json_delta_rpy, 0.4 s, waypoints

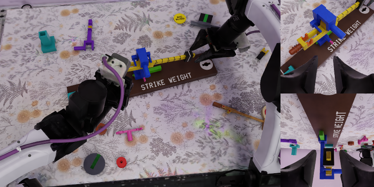R 404 -193 110, -6 42 -90, -98 -19 -3, 43. L 283 41 183, 79 -52 -32, -55 -84 0, 26. Camera -47 19 813, 42 -2 -91, -7 -100 -1

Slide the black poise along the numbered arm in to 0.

{"right": {"position": {"x": 0.2, "y": -3.4, "z": -3.1}, "rotation": {"roll": -2.6, "pitch": -0.1, "yaw": 0.5}}, "left": {"rotation": {"roll": 0.1, "pitch": 0.0, "yaw": 0.0}}}
